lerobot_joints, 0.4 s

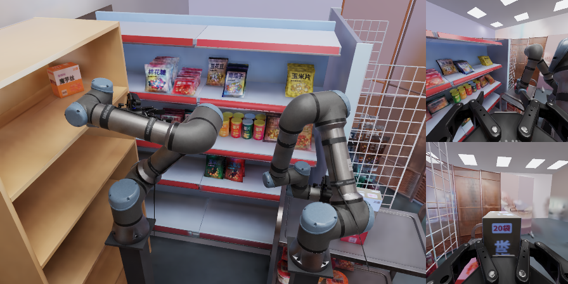R joints -65 -130 -129 -101 30 179, 346 -604 248, -10 -100 0, -100 10 1, 67. L joints -3 -47 -122 -177 54 171, 287 255 642, 55 -81 -19, -83 -56 0, 88. Camera -843 -132 1272, 83 14 -54, 17 -99 0
{"right_j1.pos": -65.2, "right_j2.pos": -129.9, "right_j3.pos": -129.1, "right_j4.pos": -100.7, "right_j5.pos": 30.0, "right_j6.pos": 179.3, "right_grip.pos": 76, "left_j1.pos": -2.9, "left_j2.pos": -47.0, "left_j3.pos": -122.5, "left_j4.pos": -176.6, "left_j5.pos": 53.7, "left_j6.pos": 171.5, "left_grip.pos": 100}

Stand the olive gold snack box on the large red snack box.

{"right_j1.pos": -65.0, "right_j2.pos": -130.9, "right_j3.pos": -128.9, "right_j4.pos": -99.7, "right_j5.pos": 30.1, "right_j6.pos": 179.2, "right_grip.pos": 31, "left_j1.pos": -2.9, "left_j2.pos": -47.0, "left_j3.pos": -122.5, "left_j4.pos": -176.6, "left_j5.pos": 53.7, "left_j6.pos": 171.5, "left_grip.pos": 100}
